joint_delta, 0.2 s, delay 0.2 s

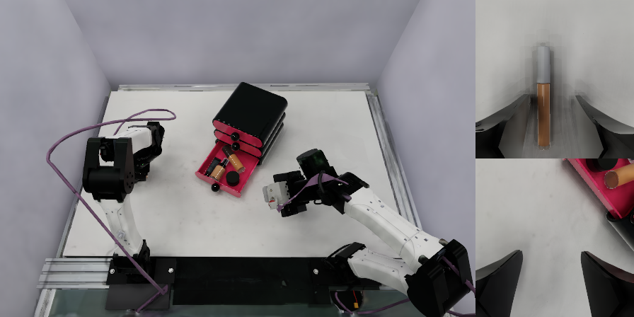R joints 33 62 44 -39 -26 -69, 202 -120 134, 18 64 -74, 90 20 39, 60. L joints -2 117 71 -54 -46 -103, 333 395 20, -8 72 -69, 99 13 2, 49. Camera -163 1 959, 51 2 -86, 1 -100 -2

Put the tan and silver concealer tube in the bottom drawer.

R500500500500500500501 L500505474525492511459
